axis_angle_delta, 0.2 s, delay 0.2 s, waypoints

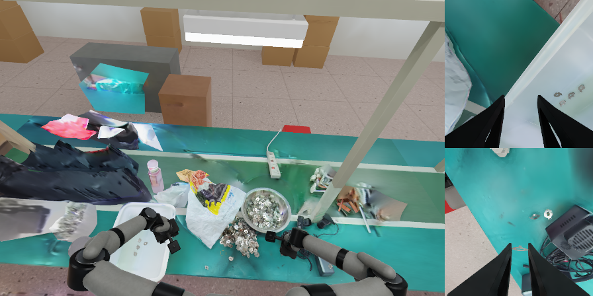R 326 -242 102, -1 1 -100, 95 -31 -1, 20. L 331 302 137, 1 1 -100, -60 80 0, 40. Camera -82 54 1170, 70 3 -71, 7 -100 3

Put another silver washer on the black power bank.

right position: 1.4 -5.9 1.0; rotation: -0.30 -0.20 -0.93 2.6; gripper: 0.9
left position: -0.2 -10.0 -1.0; rotation: -0.02 0.17 -0.98 2.9; gripper: 4.1
